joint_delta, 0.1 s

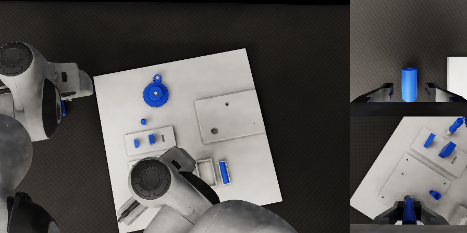R joints 33 23 8 -141 -12 163 54, 344 74 42, 0 -1 -100, 69 -73 1, 15. L joints 4 30 3 -124 -3 154 44, 552 319 48, 0 0 -100, 18 -98 0, 54. Camera 276 35 1121, 21 0 -98, 0 -100 0

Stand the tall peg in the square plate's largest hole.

R500500500500500500500485 L499499501496501503500501
